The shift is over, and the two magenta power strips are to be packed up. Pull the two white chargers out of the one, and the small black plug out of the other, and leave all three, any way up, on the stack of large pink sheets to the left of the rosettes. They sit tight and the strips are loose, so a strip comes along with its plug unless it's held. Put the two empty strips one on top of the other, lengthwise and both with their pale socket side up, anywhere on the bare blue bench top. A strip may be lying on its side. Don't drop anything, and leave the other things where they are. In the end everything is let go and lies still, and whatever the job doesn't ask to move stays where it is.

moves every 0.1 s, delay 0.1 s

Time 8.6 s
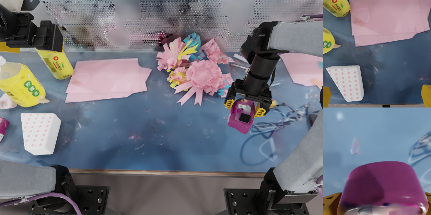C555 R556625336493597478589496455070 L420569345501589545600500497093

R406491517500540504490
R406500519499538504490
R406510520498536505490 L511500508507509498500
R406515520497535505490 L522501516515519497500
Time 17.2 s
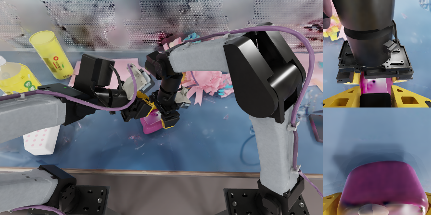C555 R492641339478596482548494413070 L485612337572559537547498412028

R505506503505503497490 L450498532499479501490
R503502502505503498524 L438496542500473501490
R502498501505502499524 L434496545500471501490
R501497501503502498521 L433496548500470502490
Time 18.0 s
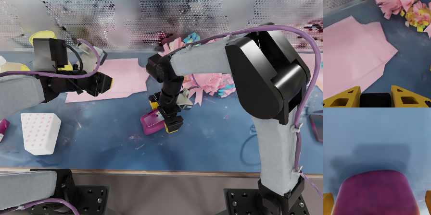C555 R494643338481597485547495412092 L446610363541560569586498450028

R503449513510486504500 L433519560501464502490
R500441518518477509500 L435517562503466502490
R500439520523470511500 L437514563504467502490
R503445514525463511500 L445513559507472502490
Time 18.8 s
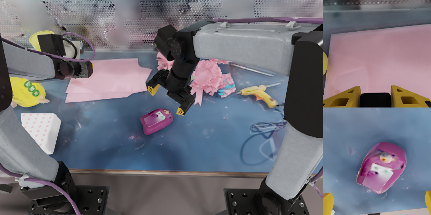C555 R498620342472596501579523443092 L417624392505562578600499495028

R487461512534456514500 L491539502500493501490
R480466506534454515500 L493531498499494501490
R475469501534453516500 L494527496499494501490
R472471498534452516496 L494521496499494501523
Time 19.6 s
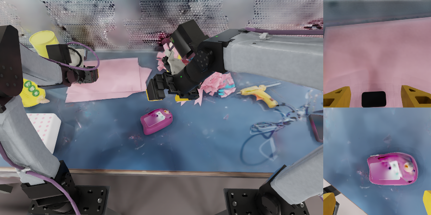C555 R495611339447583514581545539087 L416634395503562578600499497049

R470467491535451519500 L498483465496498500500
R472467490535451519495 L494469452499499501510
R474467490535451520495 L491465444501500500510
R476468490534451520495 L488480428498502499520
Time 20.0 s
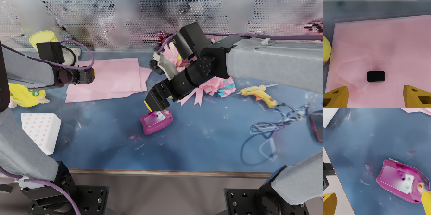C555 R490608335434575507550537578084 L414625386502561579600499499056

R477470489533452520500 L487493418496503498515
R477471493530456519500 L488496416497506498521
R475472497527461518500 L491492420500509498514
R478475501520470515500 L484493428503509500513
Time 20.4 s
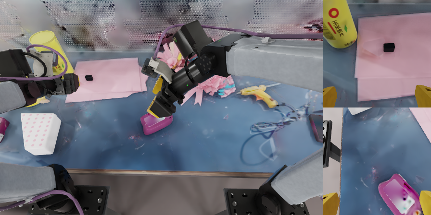C555 R486604332425566496509517598081 L406613363500557582600500500083

R482479501514478513500 L478498432504509501506
R486482500508485510500 L469513435501507499500
R489484501505489509500 L466521438500507497500
R490485501503492508500 L462520442501506496500
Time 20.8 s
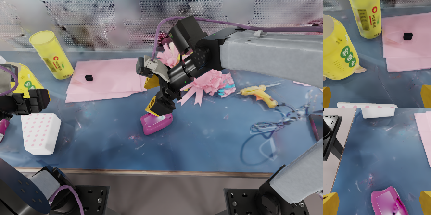C555 R483601332423563490491504599081 L389606341494550586600505504092

R490486501501494508500 L457510447504505497500
R491486502501495507500 L449503454508504500500
R491487502500495507500 L445503458509502501500
R492488502500496506500 L448518467509502500500
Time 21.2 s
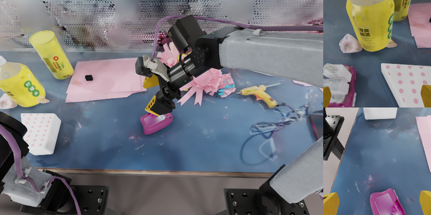C555 R482600332422562489488502599081 L366609321489549587599505510092

R495492500500497505500 L451529474508501499500
R497496499500498503500 L469540488507502495500
R499498500 L483544498506501493500
L499536506505502493500
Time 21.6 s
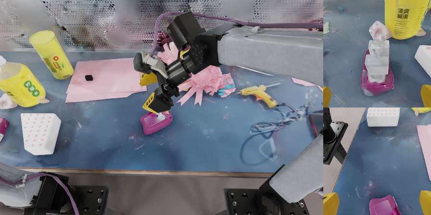C555 R480598332420558486484502599081 L349618312486544589599504513092

L506528509504502494500
L510520508503502494500
L513517507503502493500
L515516506503502491500
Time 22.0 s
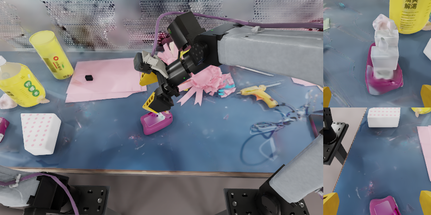C555 R480598332419558486484502599081 L346622312486543589599507513092

L516516506503501490500
L516517506503501490500
L516516506503501490500
L513514506502501491500
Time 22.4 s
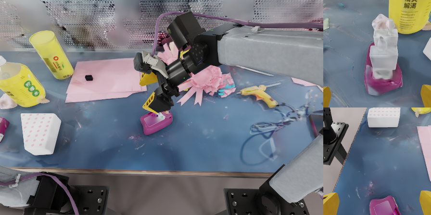C555 R480598332419558486484502599081 L347624312487542590599505512092

L508507505501501494500
L504502503
L502500501
hold
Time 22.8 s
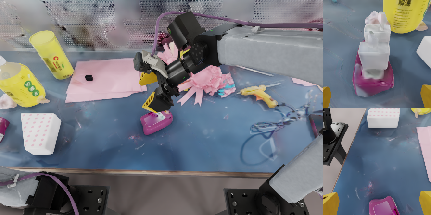C555 R480598333419557486484501599081 L349626313490542590599499512092

hold
L494505503500500502500
L487509506500500505500
L484520515500501504500
L483527522500502503500
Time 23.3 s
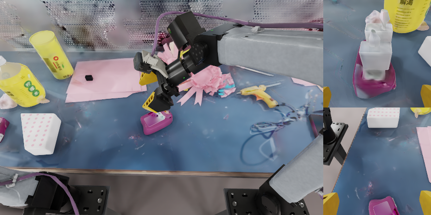C555 R480598333419557486484501599081 L348628315490541591599499511092

L489527526500502501500
L493522527499502501500
L494512520499501503500
L494508514498500503500
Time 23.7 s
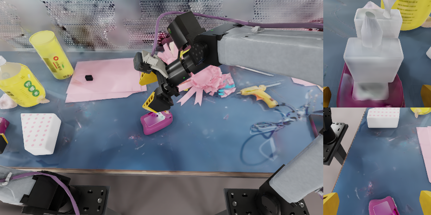C555 R480598333419557486484501599081 L348637324496540591600495506092

L493506505498498503500
L493505500497498503500
L493505498497498503500
L493504498497498503500
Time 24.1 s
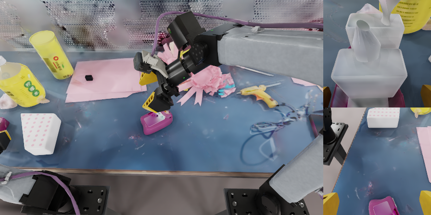C555 R480598333419557486484501599081 L348637326497539592600495505092

L493504498497498503500
L493504498497498503500
L494504498497498503500
L496503498498499502500
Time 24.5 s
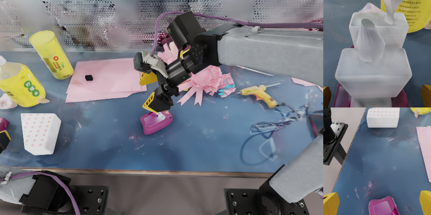C555 R480598333419557486484501599081 L347638326496540592600496506092

L498502499
hold
hold
hold
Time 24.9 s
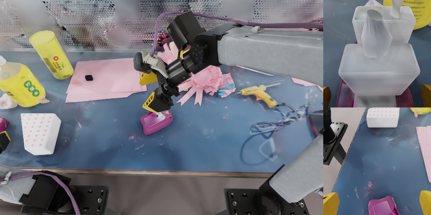C555 R480598333419558486484501599081 L347639326495542591600498507092

hold
L500500500500500500460
L500500500500500500460
L500500500500500500460
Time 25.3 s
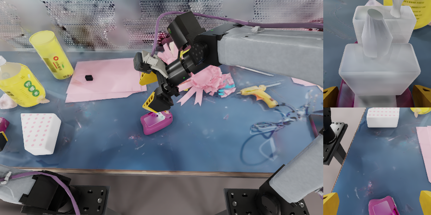C555 R480598333419558486484501599081 L346639326495542591600498507071

L500500500500500500460
L500499500500500500460
L500500500500500500460
L505495499499500496490
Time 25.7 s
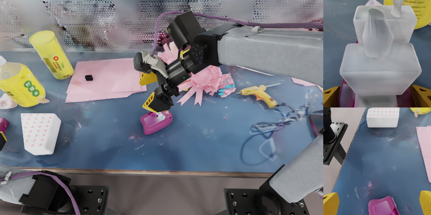C555 R480598333419558486484501599081 L346639326494542591600498507068

L511491498499500491490
L512473498499501493490
L512454499499502495490
L522442502500505498490
L529432507503509504490
L550433514505516507490
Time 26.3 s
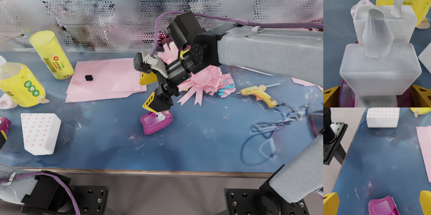C555 R480598333419558486484501599081 L352633324498547588599490507068

L569440518506520506490
L586452519506525504490
L595462517506528501490
L593469518506531500490
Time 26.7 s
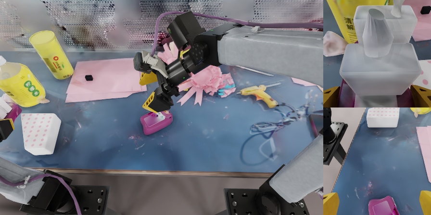C555 R480598333419558486484501599081 L370620330512549587599498488068

L590473520506533500490
L591476519506537500490
L594479516506538499490
L594481507505540498490
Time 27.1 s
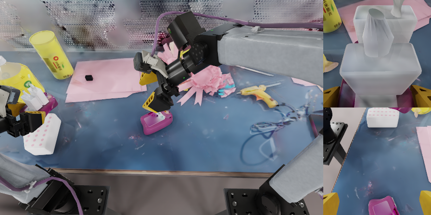C555 R480598333419558486484501599081 L397618337542550576588499452068

L592481498505540498490
L585482488504538497490
L579482483503537497490
L574484484503534496490
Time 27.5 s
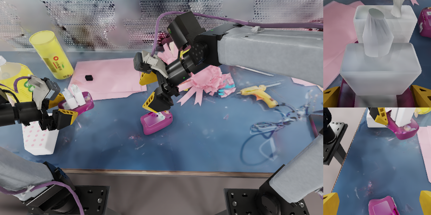C555 R480598333419558486484501599081 L425618338570551550558500419068

L572486487503531496490
L567490488502525495490
L563494488500520494490
L546495488500512494490
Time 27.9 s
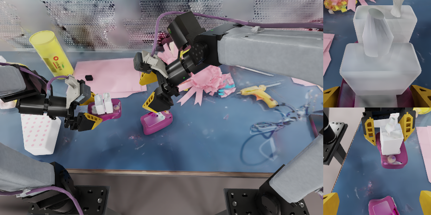C555 R480598333419558486484501599081 L448619333583553521524500403068

L532493491500506494490
L516487497502500494490
L509484502503498494490
L506482503504498493490
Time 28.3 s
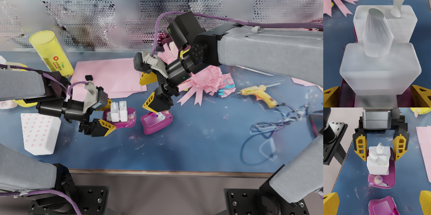C555 R480598333419558486484501599081 L457623330584553511515497401068

L506482501503499493490
L507482500503500493490
L507482500503500493490
L506483499502500493490
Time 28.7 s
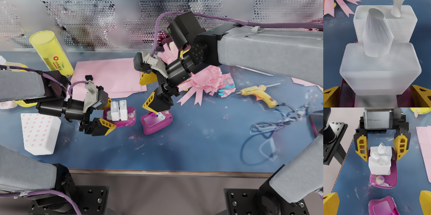C555 R480598333419558486484501599081 L457622331584553513516498401068

L506485499501500493490
L505489499500500494490
L504492499499500495490
L503494499499500497490
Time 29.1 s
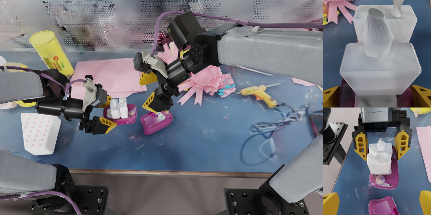C555 R480598333419558486484501599081 L458619331586550514516500401068

L502496499
L500498500
hold
hold
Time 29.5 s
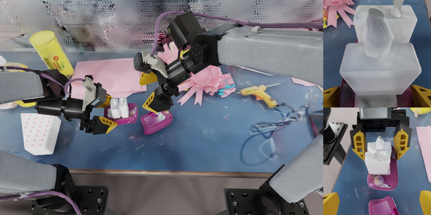C555 R480598333419558486484501599081 L459618330587547513516499401068

L499500502
L499500502
L499500502
L499500502
L499500502
L499500502
L499500502
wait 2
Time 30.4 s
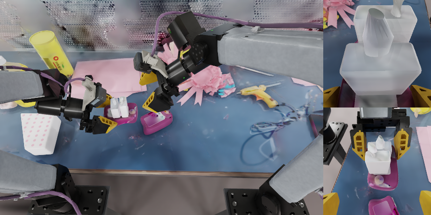C555 R480598333419558486484501599081 L459618330587547514516499401068

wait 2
R492500505502502501500
R484501510505504503500
R472511505505503502500
R464521497503501501500
R463529488
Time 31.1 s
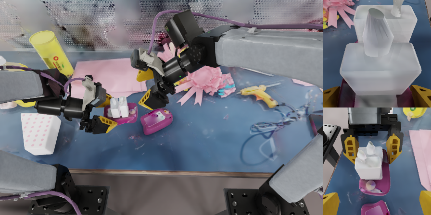C555 R476598335418556491487497599081 L459618330587547514516499401068

R468530488499499499500
R478522493
R484514497500500500500
R490508498
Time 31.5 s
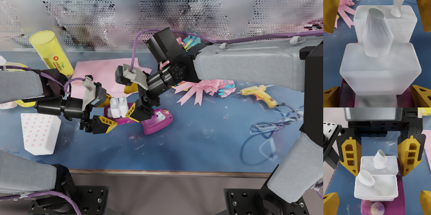C555 R468606331419557488484499599081 L459618330587547514516499401068

R493506497
R495504497
R496502497
R496503497
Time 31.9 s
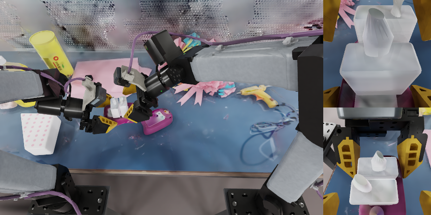C555 R466607332419557488484499599081 L459618330587547514516499401068

R496503497
R497503497
R498504498
R500504499
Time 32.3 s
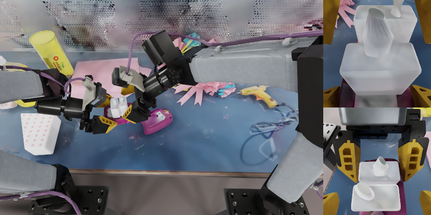C555 R465607331419557488484498599081 L459618330587548514516499401068

R501503499
R501502499
hold
hold
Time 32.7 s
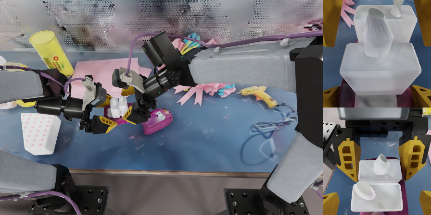C555 R465608331419557488484498599080 L459618330587548514516499401068

hold
hold
R500499500500500500460
R500499500500500500460
R500499500500500500460
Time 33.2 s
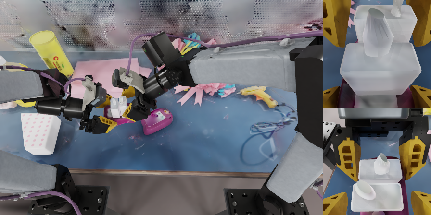C555 R465608331419558488484499599052 L459618330587548514516499401068

R500499500500500500460
R500499500500500500464
R500499501500500500464
R500499501500500500464
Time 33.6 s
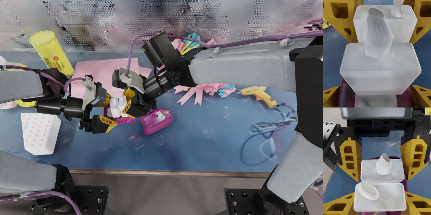C555 R465608331419558488484499599037 L459618331587548514516500401068

R503498498498500498490
R505497496496500496490
R505485497496500496490
R505474498496500496490
R504463500497500497490
R503454502 L499504499
R501445505500499503490 L497508499499500505490
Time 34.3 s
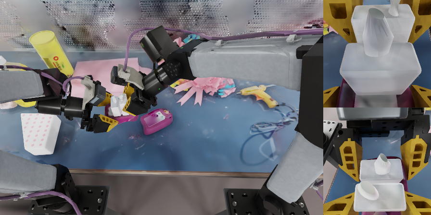C555 R466606330422561487485502599037 L460616331589544514516499401068

R498437506502499506490 L494512499499500507490
R496437506504499509490 L493515498498500509490
R495437506505499512490 L492519497498500511490
R495441505505499513490 L491523496497500513490
